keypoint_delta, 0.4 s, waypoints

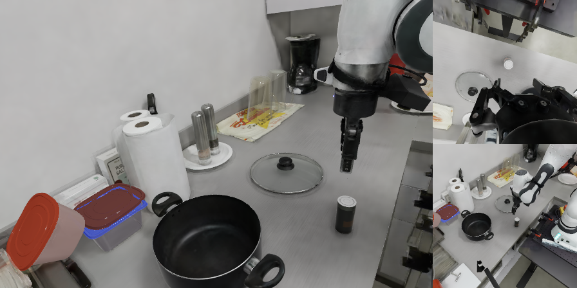R 240 321 476, -3 100 0, -41 -1 -91, 87. Camera 529, -6 45 89, 99 13 0

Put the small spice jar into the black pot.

R519589511503499501504501501
